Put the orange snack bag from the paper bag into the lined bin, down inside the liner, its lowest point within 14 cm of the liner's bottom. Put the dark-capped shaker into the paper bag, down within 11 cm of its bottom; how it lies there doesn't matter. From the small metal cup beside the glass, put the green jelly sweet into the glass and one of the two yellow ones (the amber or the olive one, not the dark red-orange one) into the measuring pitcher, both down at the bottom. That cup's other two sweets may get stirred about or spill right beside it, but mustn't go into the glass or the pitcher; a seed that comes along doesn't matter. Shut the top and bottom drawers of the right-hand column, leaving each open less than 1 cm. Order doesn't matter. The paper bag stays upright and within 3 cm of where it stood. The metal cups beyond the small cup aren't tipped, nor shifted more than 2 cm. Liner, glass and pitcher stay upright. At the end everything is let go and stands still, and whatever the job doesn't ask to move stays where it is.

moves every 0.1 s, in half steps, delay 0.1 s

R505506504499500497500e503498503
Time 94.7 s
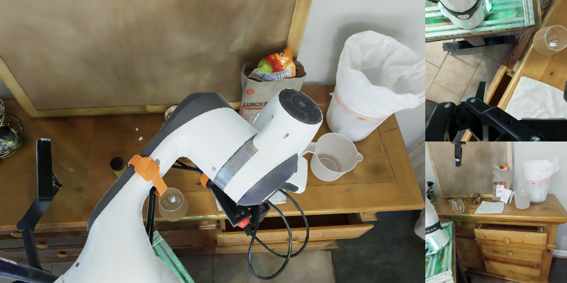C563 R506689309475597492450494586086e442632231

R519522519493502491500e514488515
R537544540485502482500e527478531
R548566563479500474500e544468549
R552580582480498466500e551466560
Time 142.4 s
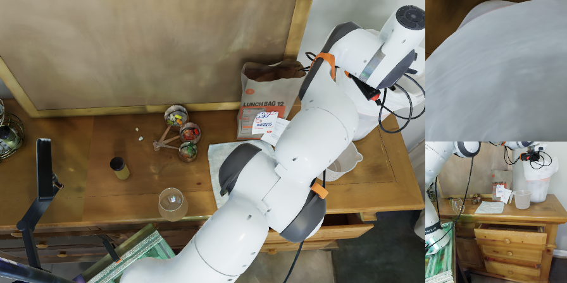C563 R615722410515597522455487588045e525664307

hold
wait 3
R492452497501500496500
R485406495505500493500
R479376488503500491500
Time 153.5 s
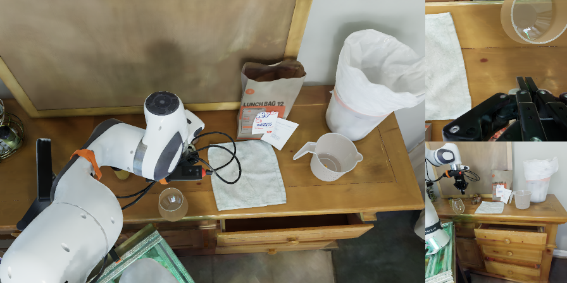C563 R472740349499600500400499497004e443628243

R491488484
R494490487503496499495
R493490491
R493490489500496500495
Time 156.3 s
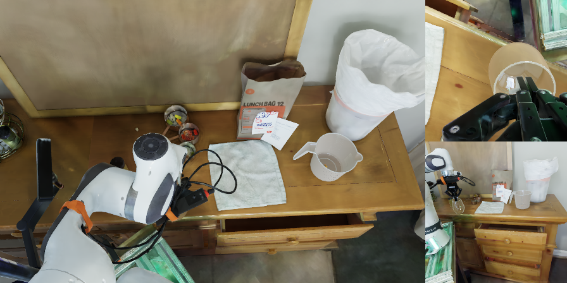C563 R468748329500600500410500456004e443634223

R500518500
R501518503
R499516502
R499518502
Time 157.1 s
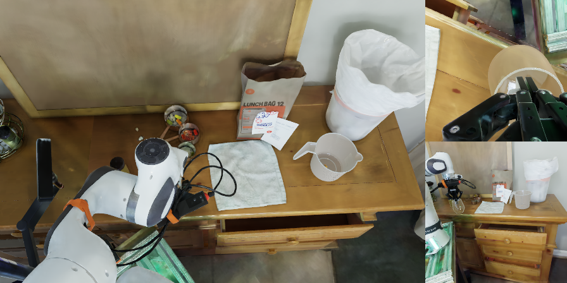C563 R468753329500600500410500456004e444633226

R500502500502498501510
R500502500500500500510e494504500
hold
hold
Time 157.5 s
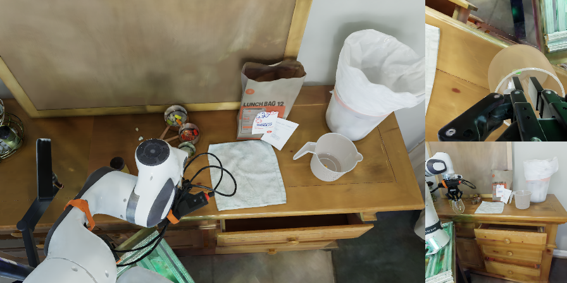C563 R468753329500600500410500456014e443633226

hold
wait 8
R500454500
R500410500
R482396511502496501500
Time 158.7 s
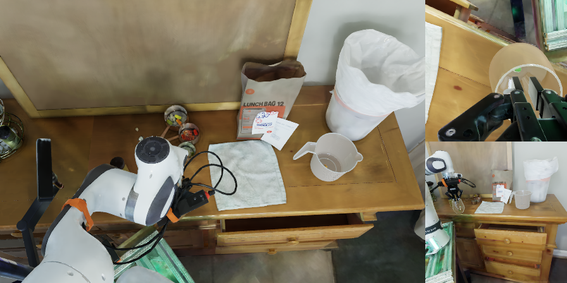C563 R468748330500600500410500456014e442634224

R465422522503492503500
R455472537504488506500
R451498542504488506500
R446518547505486504500
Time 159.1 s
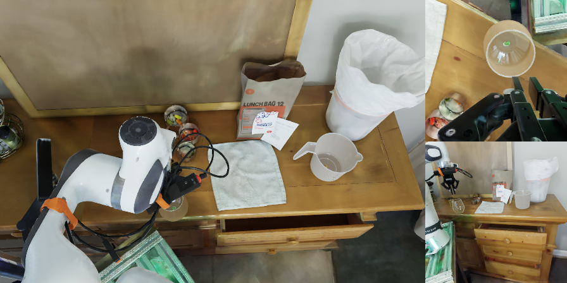C563 R461734335497600503414499449014e441638218

R444514546507486505500
R444510546507488505540
R444512546507488505540
R443514548507486505540
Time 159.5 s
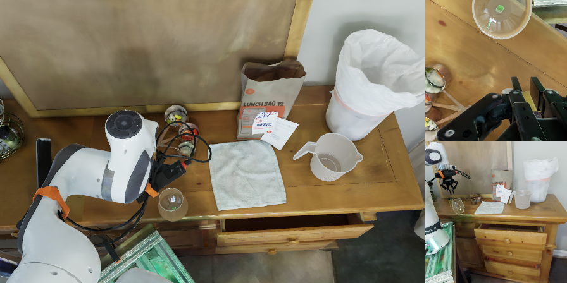C563 R449737344493599508419499441021e445632226

R444514546506486506540
R451512542506488506538
R458510536505490504529
R466508531505492504520
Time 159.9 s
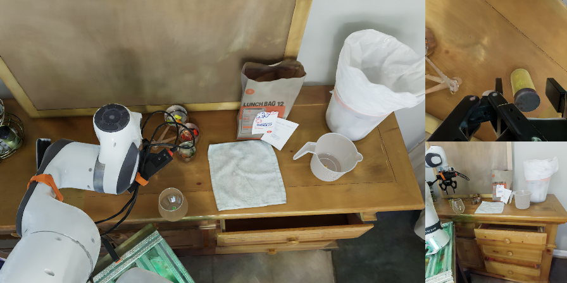C563 R439739353489599511426499433057e448628236

R479504518502496501511
R484504516502498501500
R484504516502496501500
R481504517e517490525
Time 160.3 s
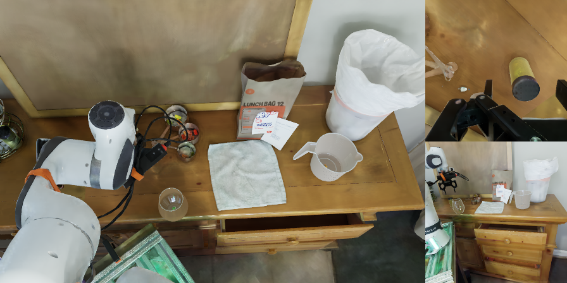C563 R434740356487598513428500430073e450626240

R487506514502496501500
R487502513
R487502508502498501500
R488502511501498503500
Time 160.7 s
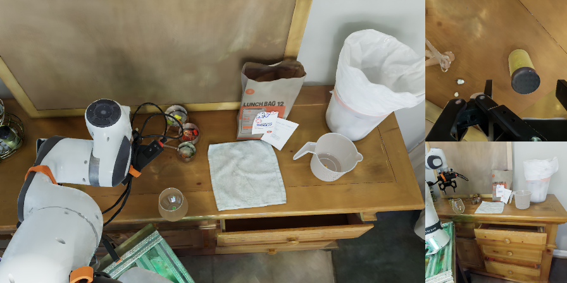C563 R431740359486598514430500428073e452625244

R487504513
R490504509
R496502505
hold
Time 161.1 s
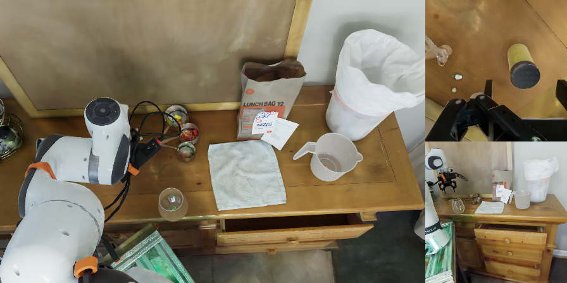C563 R429741360484598514431499428073e452624246

hold
hold
hold
hold
hold
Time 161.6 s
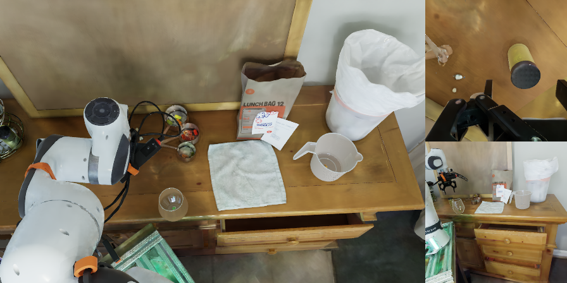C563 R429741360485598514431499428073e453624247

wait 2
R489520502
R478536503
R482532504
R492524504
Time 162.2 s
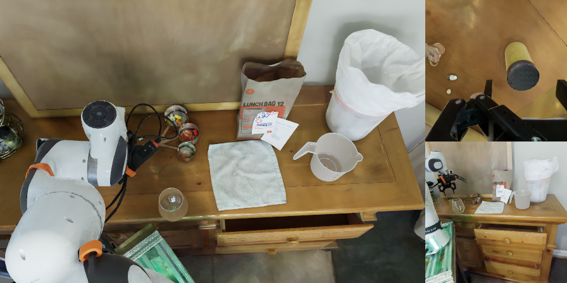C563 R426745361485598514431499428073e454623251

R493522502
R489526502
R495520502
R499516502
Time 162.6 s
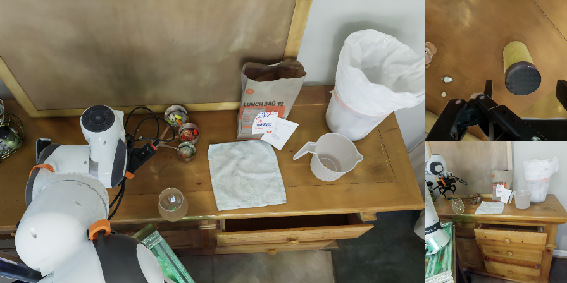C563 R425750361485598514431499428073e455623256

R500514500
R500516500
R503516499
R501516498
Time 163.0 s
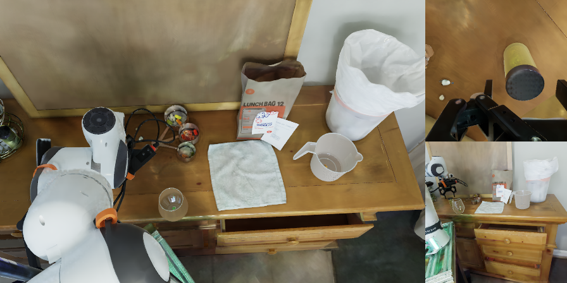C563 R424753362485598514431499428073e457623260

R503512499
R500506500501498498460
R502502501501498498460
R501500498500500500460
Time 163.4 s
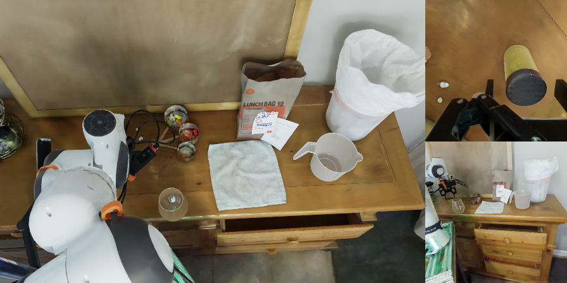C563 R424755362485598514431500427065e458622262

R503500499500500500460
R503500499500500500460
R503500499500500500460
R503500499500500500460
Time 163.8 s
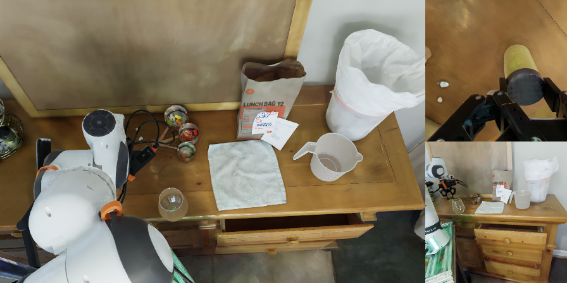C563 R424755362485598514431500427044e458622262

R501500498500500500460
hold
hold
hold
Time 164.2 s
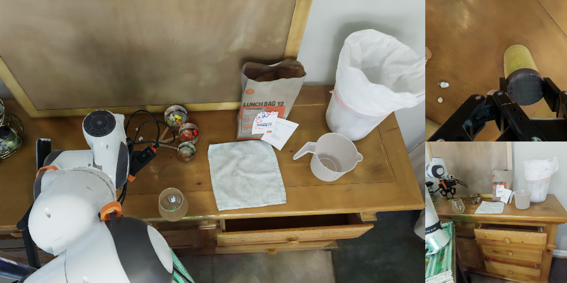C563 R424755361485598514431500427044e457623260

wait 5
R504458499
R506416500
R509386499500508500490
R511398493498514499490
R525408494496520499490
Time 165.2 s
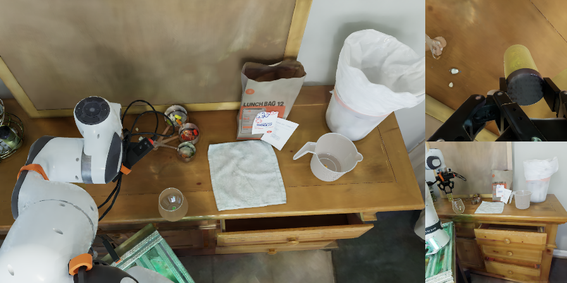C563 R426738361486598515428500430044e451625245

R525404496496522499490
R524400491497524497490
R526404492495524496490
R518444496497514497490e501504485
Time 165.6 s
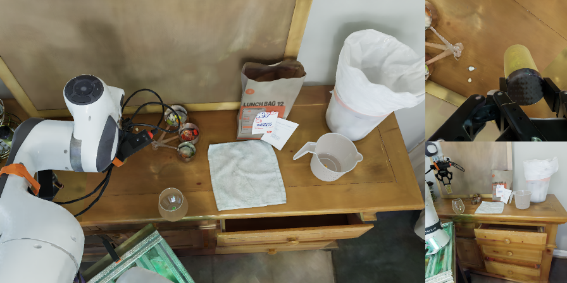C563 R430718359489598515418499443044e447629233

R510482501e509496503
R503510503
R502504505
R502498505
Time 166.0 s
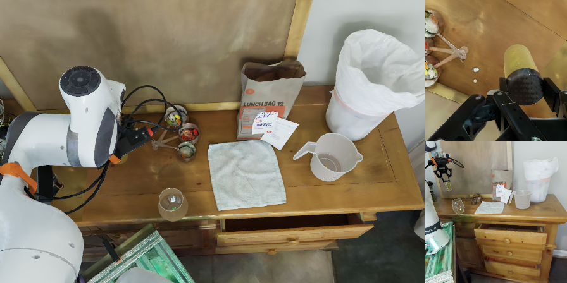C563 R432714359489598514416499446044e447629231

R503498503
hold
hold
hold
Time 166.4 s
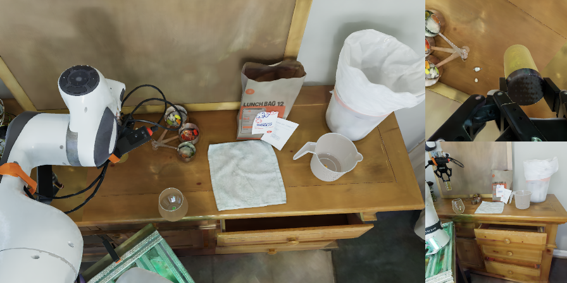C563 R432713359490598514416499446044e447629232

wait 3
R498494506e504496506
R498476518499498504490e511490517
R500452536499498508490e524482536
R513428555499498510490e535474552
R526412570499500510490e545472564
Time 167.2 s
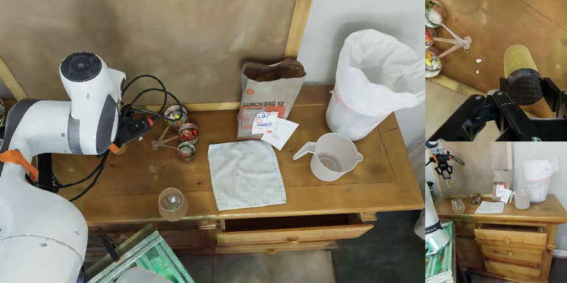C563 R432707365487598515416497446044e450627237

R545402583499502510490e554472578
R575398594499506510490e563476587
R608402599499510508490e569482594
R639410599499514504490e574490599
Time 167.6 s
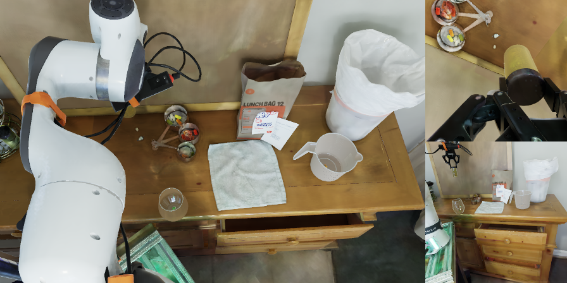C563 R445687384480597516414491449044e461622253

R667426594497516501490e575500600
R685444583494520498490e575510600
R701462567493522495490e575520596
R699478550493524491490e569526587
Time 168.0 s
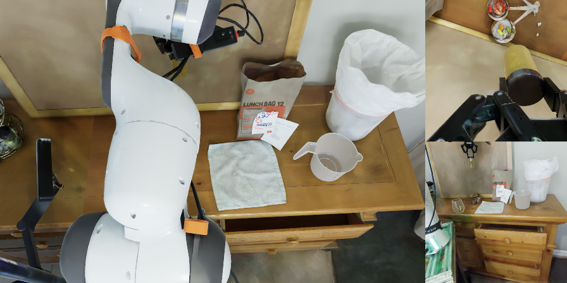C563 R483673403483597518408490462044e477623273

R692488532491524490490e562532577
R678498517491522490490e559536569
R652506508491520490490e549536559
R619506499491518490490e536530544
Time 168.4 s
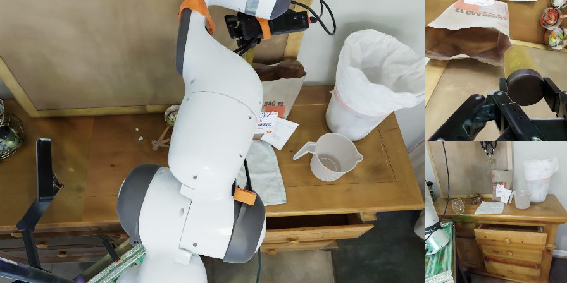C563 R524672409493599514402496480044e490629289

R587502492493512491490e525524532
R548500495496506494490e513514517
R511498498e502504505
R496498499
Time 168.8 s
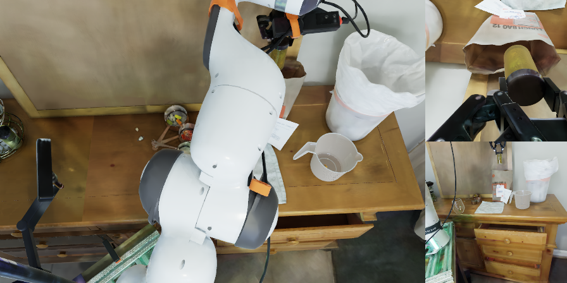C563 R541674408499599510401500489044e495633295

R496498499
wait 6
R497528509
R497556520
R499576521
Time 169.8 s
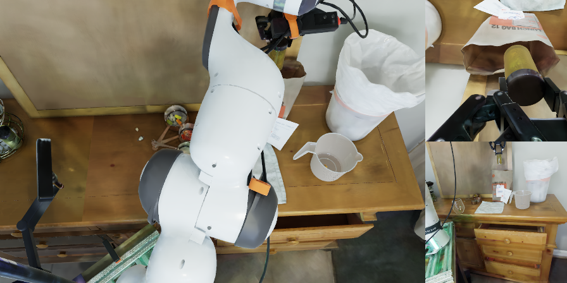C563 R540677409499600510401500488044e495633295

R502572513
R499566502
R498568499
R500570500
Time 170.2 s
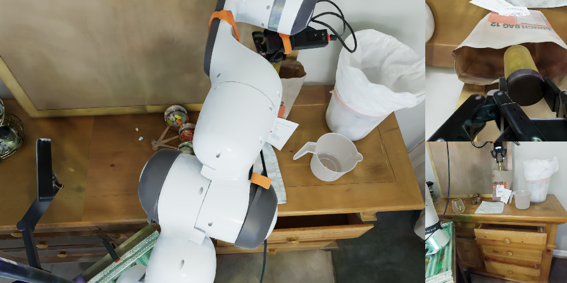C563 R540692411499600509401500488044e495633295

R500568500
R500568500
R500570500
R500570500
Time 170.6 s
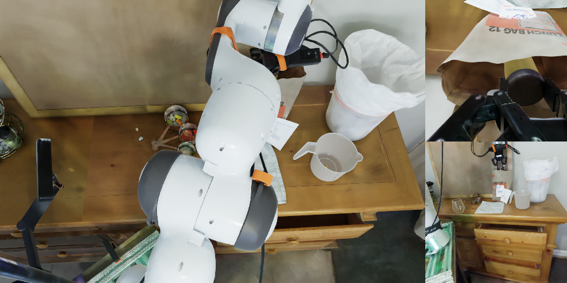C563 R540706411499600509401500488044e495633294

R499570502
R499564502
R501554503
R502542501
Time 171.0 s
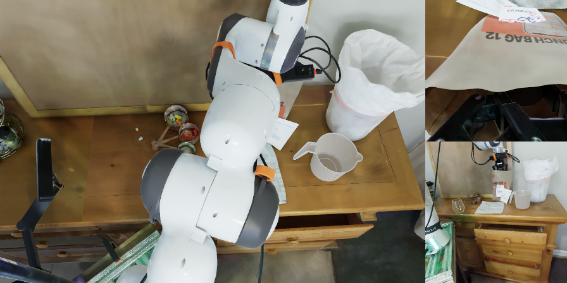C563 R540720411499600510401500488044e496634295

R502522501
R500518500
R499518502
R499524502
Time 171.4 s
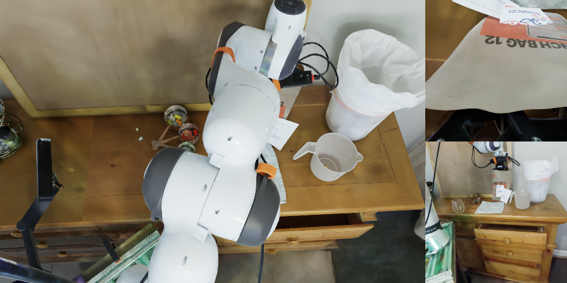C563 R540726411499600510401500488044e496634296

R501522503
R500516500
R500514500
R501516503
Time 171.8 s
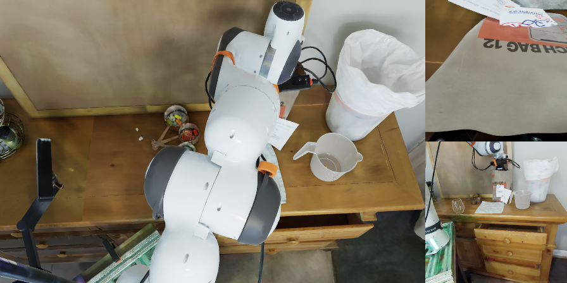C563 R540729411499600510401500488044e497635297

R501516503
R501510503
hold
hold
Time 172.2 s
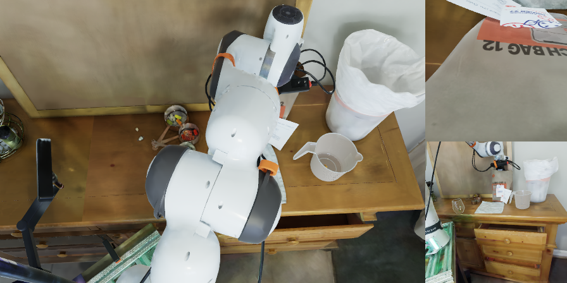C563 R540732411499600510401500488044e497635297

hold
hold
R500500500500502500514
R500502500500502500510
R500502500500500500510
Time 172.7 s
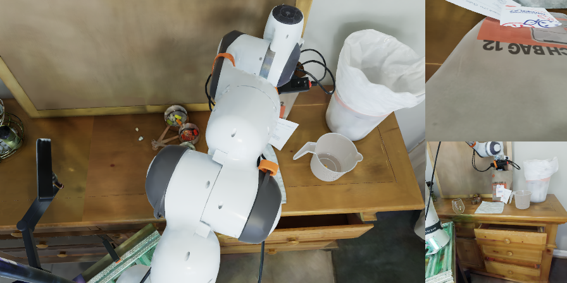C563 R540732411499600510401500489046e497635297

R498500499500500500505
hold
hold
hold
